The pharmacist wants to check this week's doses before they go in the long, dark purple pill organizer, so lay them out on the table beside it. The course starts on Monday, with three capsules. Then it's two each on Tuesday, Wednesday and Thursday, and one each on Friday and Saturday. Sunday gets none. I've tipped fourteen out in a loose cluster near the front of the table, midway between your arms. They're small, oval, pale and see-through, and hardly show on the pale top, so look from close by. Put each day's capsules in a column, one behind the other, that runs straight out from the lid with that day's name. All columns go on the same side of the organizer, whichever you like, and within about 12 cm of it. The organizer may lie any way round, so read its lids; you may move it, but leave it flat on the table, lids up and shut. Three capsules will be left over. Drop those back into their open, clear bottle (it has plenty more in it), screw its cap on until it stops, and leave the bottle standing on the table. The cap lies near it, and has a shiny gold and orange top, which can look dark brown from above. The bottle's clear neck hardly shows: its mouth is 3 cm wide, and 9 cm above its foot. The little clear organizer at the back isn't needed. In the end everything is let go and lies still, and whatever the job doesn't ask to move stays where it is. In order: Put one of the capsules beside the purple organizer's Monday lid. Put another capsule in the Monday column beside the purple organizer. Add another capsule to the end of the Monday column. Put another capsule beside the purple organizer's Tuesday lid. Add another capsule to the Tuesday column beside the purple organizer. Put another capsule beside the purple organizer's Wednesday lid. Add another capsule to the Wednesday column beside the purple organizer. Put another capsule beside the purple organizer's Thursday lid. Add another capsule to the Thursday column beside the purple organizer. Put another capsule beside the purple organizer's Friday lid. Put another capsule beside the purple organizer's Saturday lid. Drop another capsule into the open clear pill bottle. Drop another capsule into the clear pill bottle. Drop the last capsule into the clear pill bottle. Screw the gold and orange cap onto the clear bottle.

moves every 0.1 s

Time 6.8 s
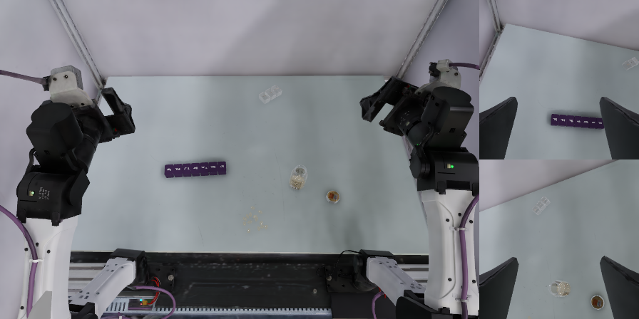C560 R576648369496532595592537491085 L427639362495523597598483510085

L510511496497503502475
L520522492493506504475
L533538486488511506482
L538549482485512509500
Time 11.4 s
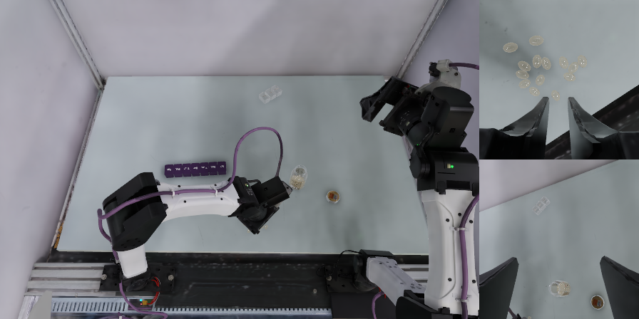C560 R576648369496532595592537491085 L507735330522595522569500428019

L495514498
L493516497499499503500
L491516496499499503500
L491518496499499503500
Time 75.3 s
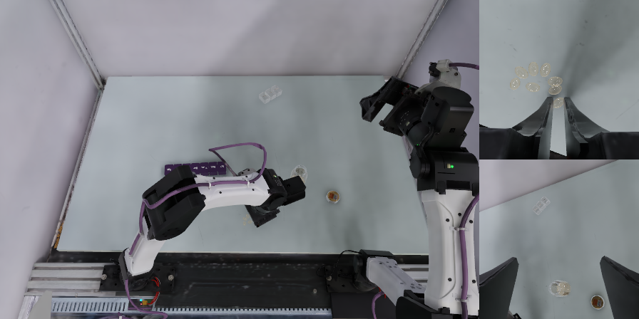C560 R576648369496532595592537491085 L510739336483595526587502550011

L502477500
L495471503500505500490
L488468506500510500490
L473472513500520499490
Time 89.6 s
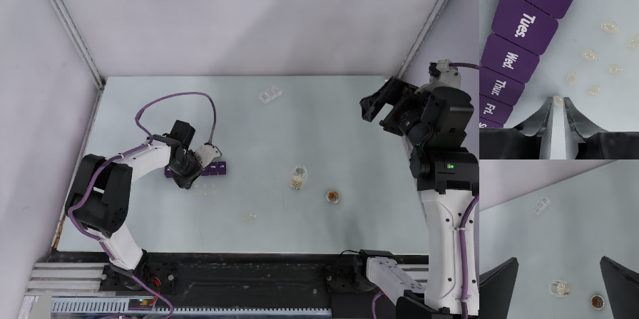C560 R576648369496532595592537491085 L456739366525596515555499416015

L500500500501500501512
hold
hold
hold
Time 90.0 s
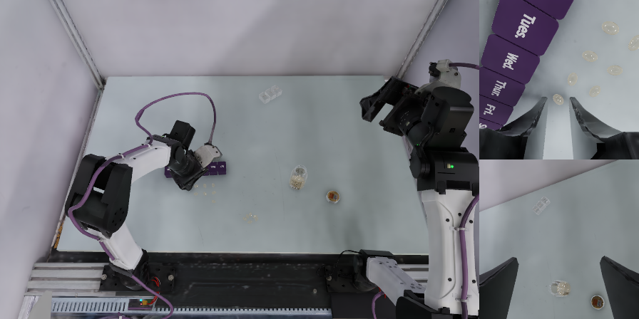C560 R576648369496532595592537491085 L456739366525596515555499416022

hold
L500495500
L500491501
L499484501
L499477501
L505469498501503500500
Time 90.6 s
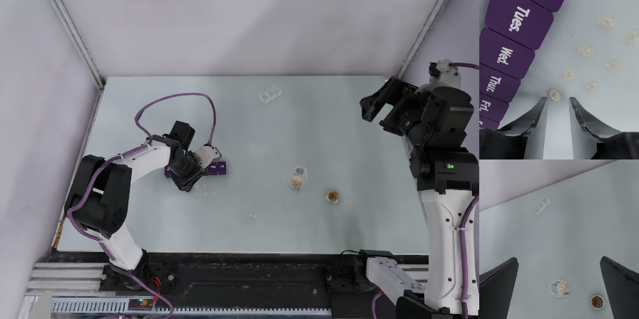C560 R576648369496532595592537491085 L455738364524596514554498416022

L513463497502506500500
L529469488502516500500
L542478477501524500500
L549487469500531500500
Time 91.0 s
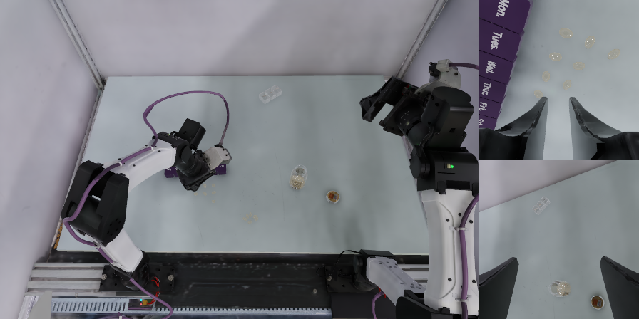C560 R576648369496532595592537491085 L464732360526596511541499409022

L551490467500533500500
L552490468500533499500
L554490470500533498500
L556491470500533498500
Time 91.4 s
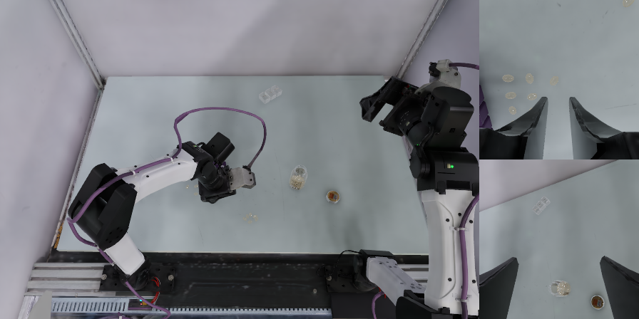C560 R576648369496532595592537491085 L478731350528596504512500401022

L556495469499533499500
L554497467498533500500
L554497466498534500500
L549500470498531500500
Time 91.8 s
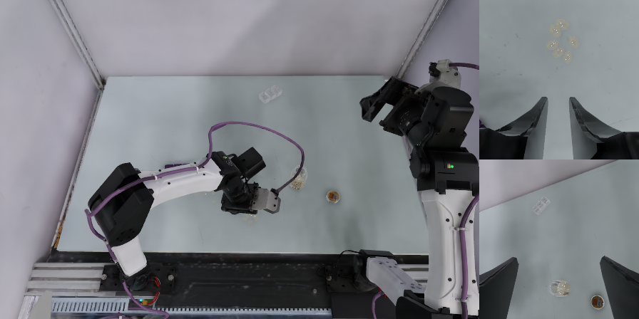C560 R576648369496532595592537491085 L497731339527596494475501403022

L544503472497528499500
L528508481497519500500
L516512488497512500500
L508507495498506500500
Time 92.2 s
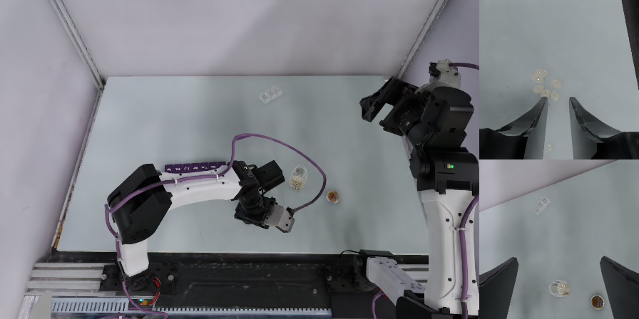C560 R576648369496532595592537491085 L505734333525596488457500410022

L506503499498504499500
L506501498498503499500
L506500498498502499500
L506501498498502499500
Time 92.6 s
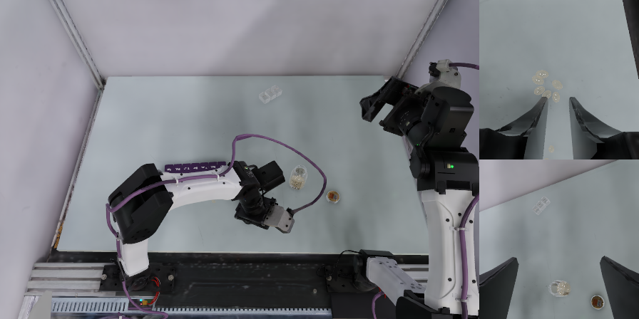C560 R576648369496532595592537491085 L505734333525596488456500410022

L505501498
L505500499
L505498500
L505496500
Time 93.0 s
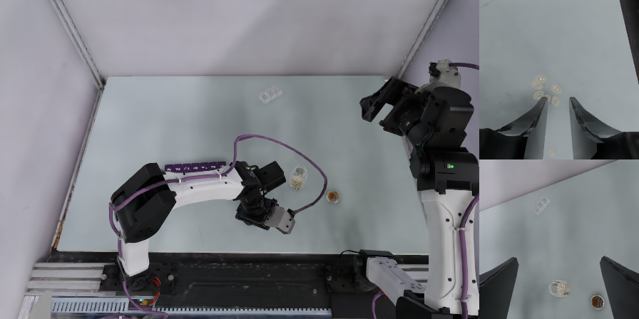C560 R576648369496532595592537491085 L506735333525596486454499411022

L503497500
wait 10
L499505500
L499508500
L500511500
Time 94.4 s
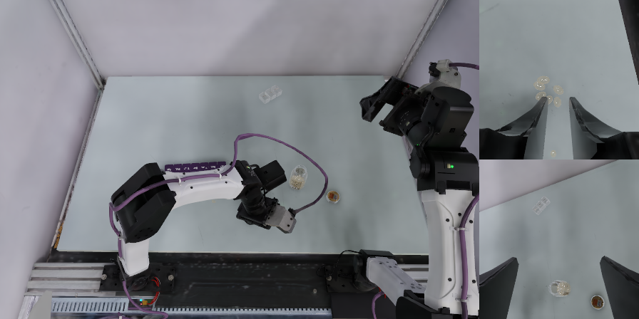C560 R576648369496532595592537491085 L506734333525596486454499411022

L500513500
L500515500
L499516500
L497517499
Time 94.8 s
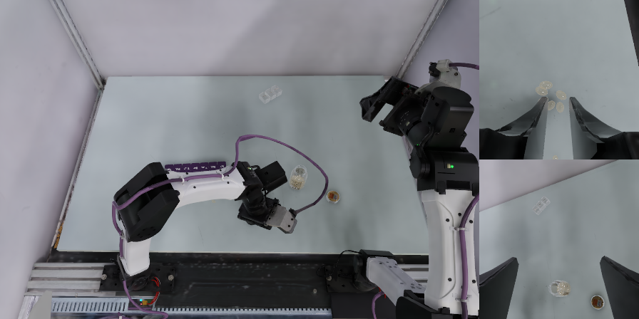C560 R576648369496532595592537491085 L507736334526596486454499411022

L497515499
L497512499
L497509499
L497508499
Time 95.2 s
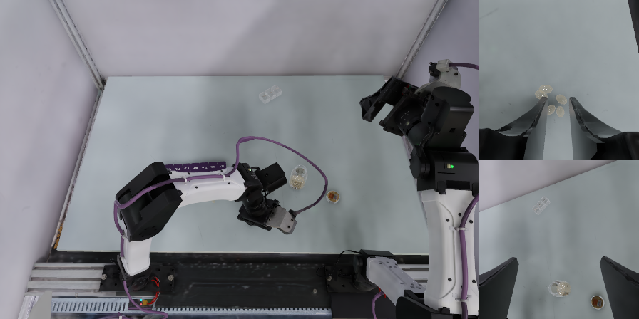C560 R576648369496532595592537491085 L507738334526596486454499411022

L496508498
L497507498
L498504499
hold
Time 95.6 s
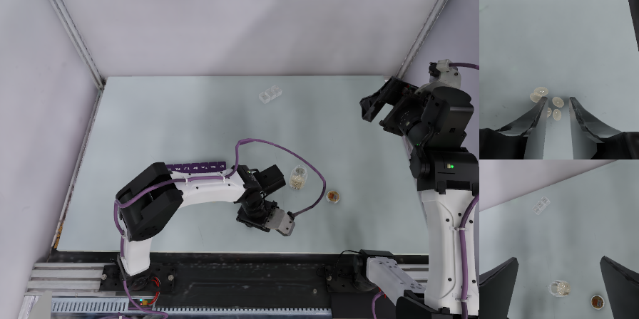C560 R576648369496532595592537491085 L506740333525596486454499411022

hold
hold
hold
hold
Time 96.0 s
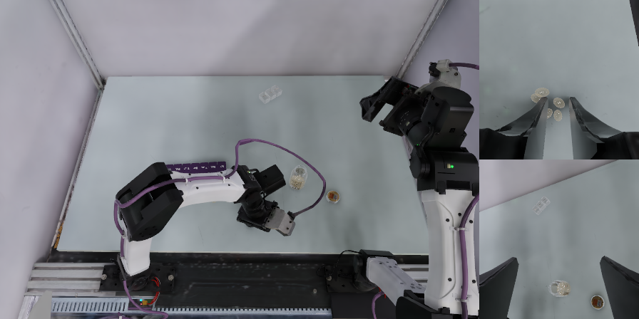C560 R576648369496532595592537491085 L506740333526596486454499411022

L499500500500500500484
L499500500500500500484
L499500500500500500489
hold
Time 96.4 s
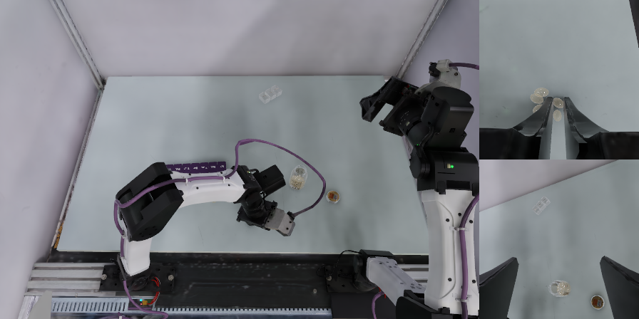C560 R576648369496532595592537491085 L506740333526596486454499411010

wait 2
L500496500
L500492500
L500484500
L500477500
L494469503500495500490
L491462508501491499490
L481464516502481497491
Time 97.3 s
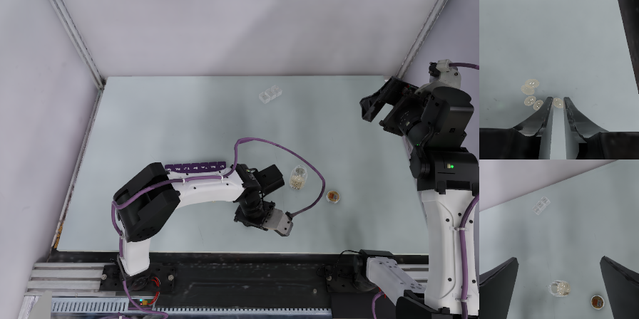C560 R576648369496532595592537491085 L503737332523596485456496410010

L472468525503472497491
L463477529503465498491
L456488528502462500491
L456492527502462500491
